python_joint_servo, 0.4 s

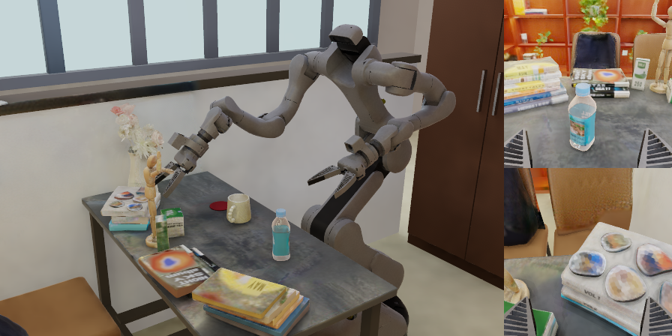R joints -21 1 -5 -94 34 -74 -41, 733 -180 135, 71 -8 -70, -11 -99 1, 119. L joints 127 -4 -9 -163 -6 17 -6, 340 268 199, 93 1 -37, 2 -100 0, 119. Camera 1450 1490 868, -52 -78 -34, -83 56 0
right.servo_j([-0.369, 0.022, -0.095, -1.644, 0.597, -1.294, -0.710])
right.gripper.move(0.119)
left.servo_j([2.216, -0.075, -0.163, -2.838, -0.105, 0.301, -0.110])
left.gripper.move(0.119)

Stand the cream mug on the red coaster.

right.servo_j([-0.527, -0.024, -0.102, -1.887, 0.747, -1.369, -0.793])
right.gripper.move(0.120)
